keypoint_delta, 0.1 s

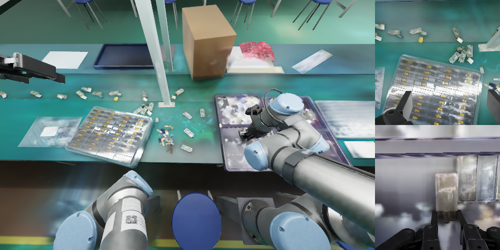R 309 613 227, 0 100 0, 100 0 3, 23. L -372 232 251, -2 88 48, 100 2 1, 88. Camera 640, 0 89 45, 100 0 0

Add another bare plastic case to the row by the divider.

R502509500514499500485499499 L500500500504500500495500500
